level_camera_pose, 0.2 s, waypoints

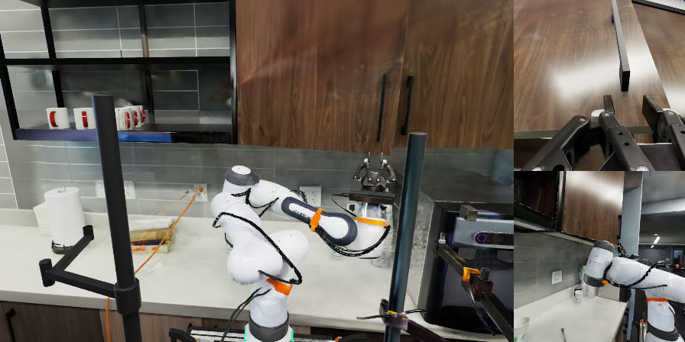R 408 218 1029, 14 -88 45, 95 -1 -33, 36. Camera 827, 0 26 97, 100 0 0
R602554507514412545595499467036

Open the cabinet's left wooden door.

R601568510509406532597501475035
